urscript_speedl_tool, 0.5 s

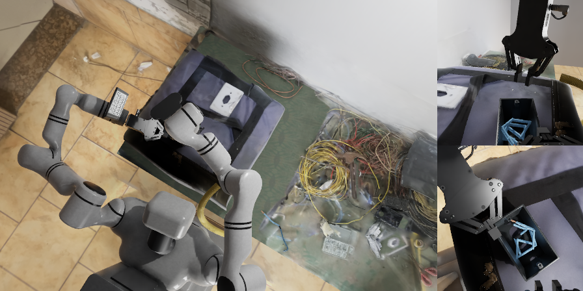R -94 1071 270, -4 99 11, 76 -4 65, 17. L -191 1104 284, 85 45 -27, -30 -1 -95, 1. Camera 1520, -1 98 22, 100 1 0

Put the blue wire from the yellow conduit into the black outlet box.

speedl(in_tool([-0.103, 0.028, -0.007, 0.01, -0.03, -0.42]), a=5) # right
rq_move(181) # right
speedl(in_tool([0.000, 0.000, 0.000, 0.00, 0.00, 0.00]), a=5) # left
rq_move(255) # left
